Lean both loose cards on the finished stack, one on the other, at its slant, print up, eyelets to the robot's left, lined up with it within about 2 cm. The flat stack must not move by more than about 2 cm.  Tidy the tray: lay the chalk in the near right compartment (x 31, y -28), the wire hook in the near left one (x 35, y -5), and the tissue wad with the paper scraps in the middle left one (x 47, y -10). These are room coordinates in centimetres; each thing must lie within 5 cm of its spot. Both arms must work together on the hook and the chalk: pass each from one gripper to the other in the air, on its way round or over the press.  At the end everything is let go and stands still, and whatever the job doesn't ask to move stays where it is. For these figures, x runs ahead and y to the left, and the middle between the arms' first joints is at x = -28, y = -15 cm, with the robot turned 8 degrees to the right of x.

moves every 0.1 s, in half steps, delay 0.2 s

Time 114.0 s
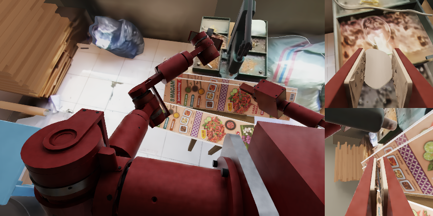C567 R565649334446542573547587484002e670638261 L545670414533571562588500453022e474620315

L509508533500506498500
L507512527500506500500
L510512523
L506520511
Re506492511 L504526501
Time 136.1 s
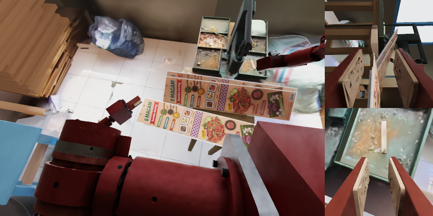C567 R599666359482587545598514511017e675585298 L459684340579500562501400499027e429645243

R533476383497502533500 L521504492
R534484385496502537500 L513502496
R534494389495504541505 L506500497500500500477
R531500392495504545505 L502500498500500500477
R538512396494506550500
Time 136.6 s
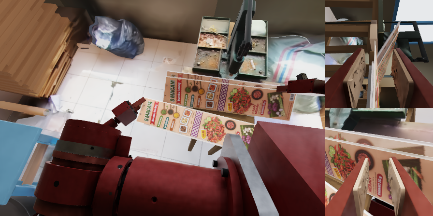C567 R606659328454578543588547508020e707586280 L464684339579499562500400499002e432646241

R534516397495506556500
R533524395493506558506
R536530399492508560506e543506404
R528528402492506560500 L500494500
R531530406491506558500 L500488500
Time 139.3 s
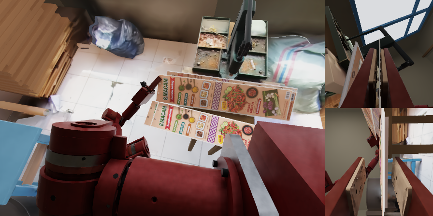C567 R609685284411499545499600501002e711624244 L485668361570459559490413451002e449651266

L502510510
L501506504502500500519
L500500502502500500519
R500494500 L500500502500500500505
R500488500
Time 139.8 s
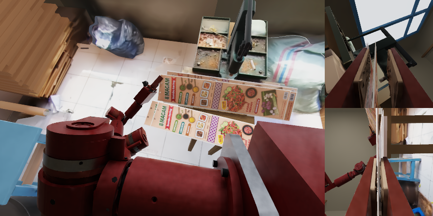C567 R609685284411500545500600500002e711623244 L485671362569458559489413451021e448649273

R500482500
R500474500
R502472500
R502474500
R500486500
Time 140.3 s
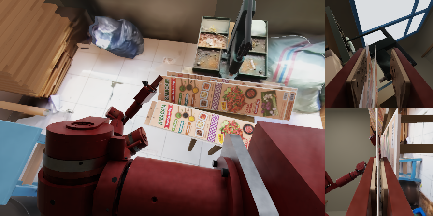C567 R608680284411500545500600500002e713621244 L485671362569458559489413451020e448649273

hold
hold
hold
R514494524510498498499 L480500503
R527490550519496495499 L463500506
R530490558521496494499 L468494505501498504500
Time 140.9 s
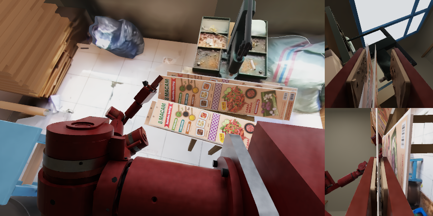C567 R609677285410499544500600503002e715619245 L484671363569459559489413451020e447649273

R528488556521496494499 L478492502501496508500
R528486558521496494499 L495494495502492512492
R528486558522496496499 L509492490502490514492
R528488556521496494499 L518494489502494510500
R530488556521496494499 L523500492
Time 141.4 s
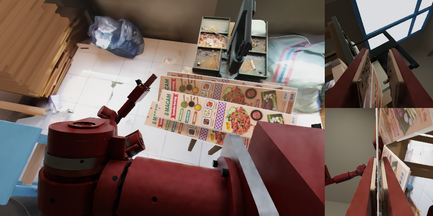C567 R618674301409495540505597523002e714616252 L478669363570464562500414449013e446650268

R530488558521496494499 L525500494
R528488558521494494499 L527500493
R527488554521494494499 L527500493
R525490553522496496499 L528500495
R517498542514498498499 L494490501
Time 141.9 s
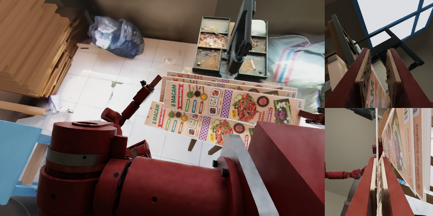C567 R626672316407492535508590543002e710615260 L485668361569465563502414449013e450652261

R511508533508498497499 L459478507
R508514521 L451468508500500502506
R500518514 L453460508500500502506
R499516508 L457452509502500500512
R501510506 L461446508500500500511
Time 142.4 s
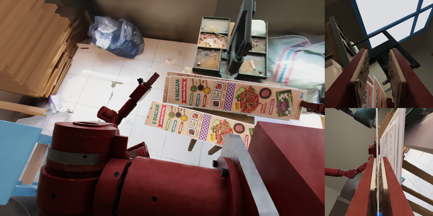C567 R629673325406491533510586550002e704617265 L478662363570465562501414449018e448651260

R500506502500500502519 L478468504
R498502500500500500519 L494494499
R498500500500500500506
hold
hold
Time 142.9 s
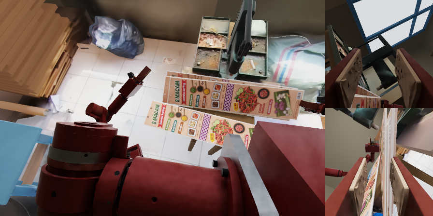C567 R629674325406490532508586550020e700619266 L472655364570465562502414449029e445651258

hold
hold
R520500497
R539500492500502498500
R529496491499504492495
R513492494498506486495
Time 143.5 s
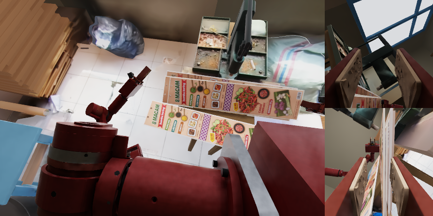C567 R633675325406491533510586550020e703617265 L472655364570465562502414449029e445651258

R499492496498508486494
R485490496498508490495
R480496501499504494500
R473498507
R471500507
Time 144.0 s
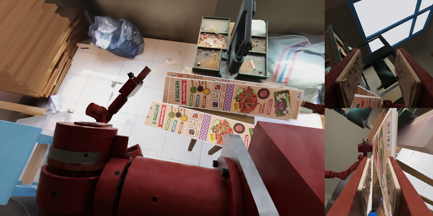C567 R632673323408500538520586548013e712611262 L472655364570465562502414449029e445651258

R470502505
R506490499
R539478493
R549466492500500500507
R547460492500500500507
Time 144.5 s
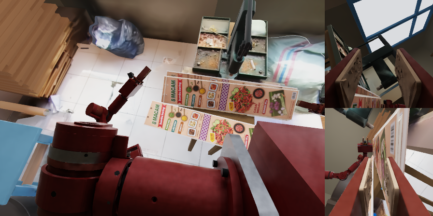C567 R631671324408501538521585548012e714608261 L472655364570465562502414449029e445651258

R543452493500500500513
R541444493500500500511
R524466498
R506490501
hold
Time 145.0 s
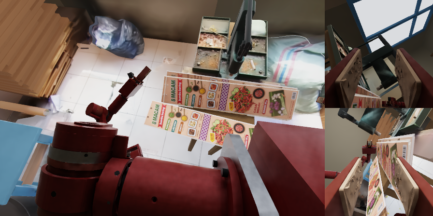C567 R641659322407501538520585548029e722599258 L472655364570465562502414449029e445651258

hold
hold
hold
hold
hold
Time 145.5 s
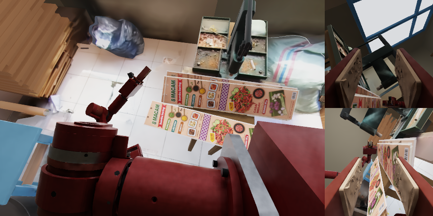C567 R641659322407500538520585548029e722598257 L472655364570465562502414449029e445651258

hold
hold
hold
hold
hold
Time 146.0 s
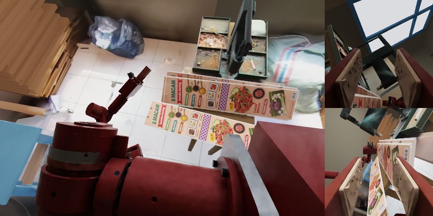C567 R641659322407500538520585548029e722598257 L472655364570465562502414449029e445651258

hold
hold
hold
hold
hold
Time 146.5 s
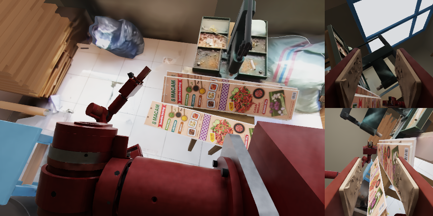C567 R641659322407500538520585548029e722598257 L472655364570465562502414449029e445651258

done
